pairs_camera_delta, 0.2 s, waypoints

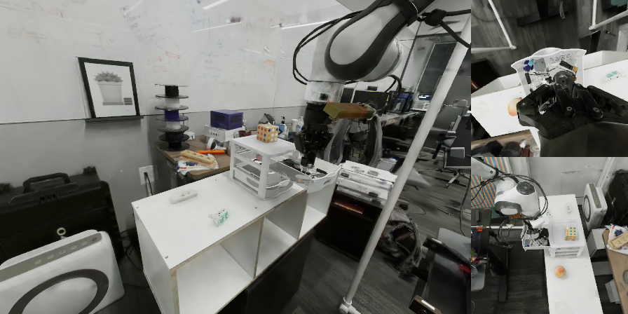R 215 11 563, -7 93 36, -91 9 -42, 24. Camera 687, 6 -92 -38

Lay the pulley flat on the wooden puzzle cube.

position x=-16 y=-70 z=+20 rotation rx=+2.0 ry=+0.0 rz=-0.6 grip=-24
